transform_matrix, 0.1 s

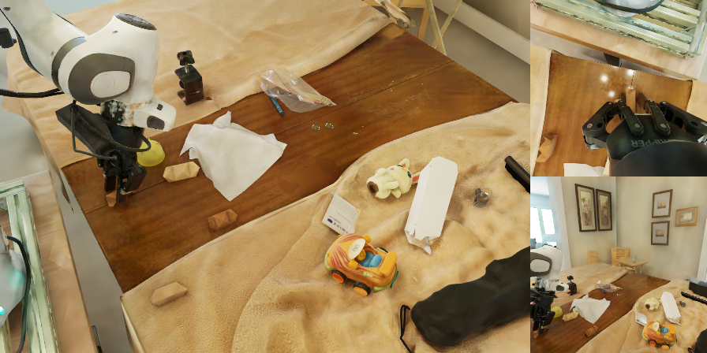R 249 105 23, -32 -11 -94, -32 95 0, 39. Camera 223 -638 777, 30 63 -72, 90 -43 0
matrix: -0.889 -0.323 -0.324 0.249 -0.305 0.946 -0.107 0.105 0.341 0.003 -0.940 0.023; gripper: 0.039

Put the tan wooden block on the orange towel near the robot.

matrix: -0.889 -0.323 -0.324 0.249 -0.305 0.946 -0.107 0.106 0.341 0.003 -0.940 0.037; gripper: 0.045
